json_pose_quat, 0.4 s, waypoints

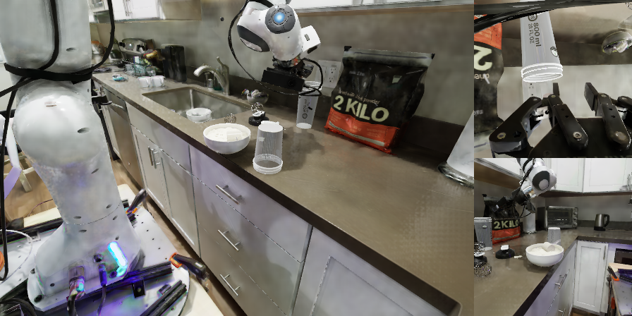R 735 60 231, 78 38 -51, -37 92 13, 40. Camera -10 -486 380, 56 66 -49, 76 -64 1
{"arm": {"position": [0.735, 0.060, 0.231], "rotation": [0.475, -0.131, 0.858, 0.149], "gripper": 0.040}}

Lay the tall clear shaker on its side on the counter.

{"arm": {"position": [0.757, 0.065, 0.224], "rotation": [0.479, -0.188, 0.853, 0.094], "gripper": 0.033}}
